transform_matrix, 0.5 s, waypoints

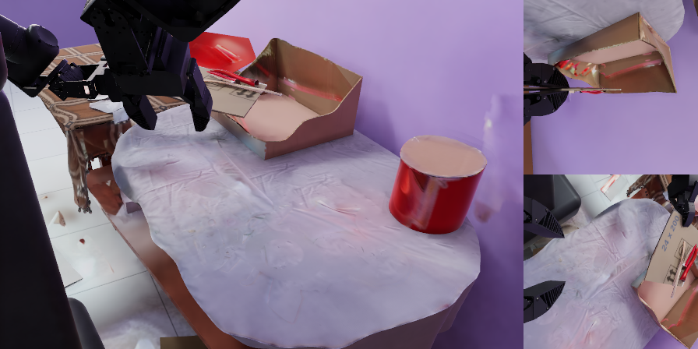R 235 -87 201, 33 38 -86, 77 -64 1, 60. L 394 291 117, 81 -58 1, -4 -5 100, 3. Camera -3 -659 484, 48 71 -52, 83 -56 0
right matrix: 0.552 0.766 0.329 0.235 0.665 -0.642 0.381 -0.087 0.503 0.009 -0.864 0.201; gripper: 0.060
left matrix: 0.582 -0.043 0.812 0.394 0.811 -0.047 -0.584 0.291 0.064 0.998 0.008 0.117; gripper: 0.003

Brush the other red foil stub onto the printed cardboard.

right matrix: 0.551 0.767 0.329 0.235 0.666 -0.642 0.380 -0.087 0.503 0.010 -0.864 0.201
left matrix: 0.516 0.067 0.854 0.474 0.842 -0.219 -0.493 0.324 0.154 0.974 -0.169 0.124; gripper: 0.000
